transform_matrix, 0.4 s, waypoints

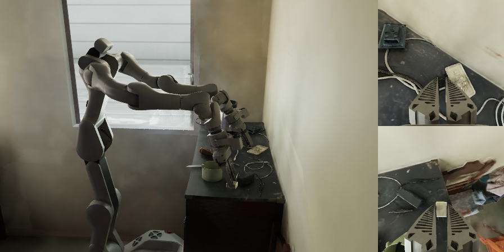R 675 -409 58, 33 -10 -94, -29 -96 0, 34. L 788 120 22, 53 10 -84, 49 -84 22, 20. Camera 614 -1771 814, -9 94 -34, 100 10 0
right matrix: 0.900 -0.288 0.326 0.675 -0.271 -0.958 -0.099 -0.409 0.340 0.001 -0.940 0.058; gripper: 0.034
left matrix: 0.687 0.494 0.533 0.788 0.531 -0.842 0.097 0.120 0.497 0.216 -0.841 0.022; gripper: 0.020

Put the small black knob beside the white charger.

right matrix: 0.897 -0.295 0.329 0.672 -0.279 -0.955 -0.096 -0.385 0.343 -0.006 -0.939 0.087; gripper: 0.021
left matrix: 0.682 0.400 0.612 0.782 0.473 -0.880 0.048 0.125 0.558 0.257 -0.789 0.054; gripper: 0.004
